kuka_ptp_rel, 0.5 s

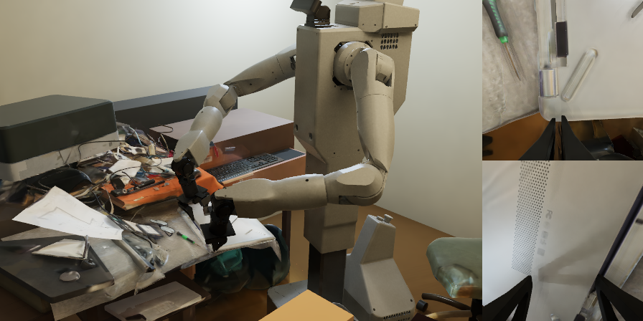R joints -62 -23 93 70 4 -29 79, 547 -28 30, -29 -3 -96, 90 32 -28, 63. L joints 25 41 -40 -82 -17 18 72, 563 237 27, 1 -36 -93, -100 -2 0, 6. Camera 993 1710 896, -31 -89 -34, -94 33 0

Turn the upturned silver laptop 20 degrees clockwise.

R: PTP_REL {A1 -0.44, A2 0.28, A3 -0.59, A4 -0.65, A5 0.75, A6 0.14, A7 -1.62}
R: GRIP(62.0)
L: PTP_REL {A1 0.06, A2 0.98, A3 0.28, A4 -0.46, A5 -0.09, A6 0.74, A7 0.22}
L: GRIP(4.8)
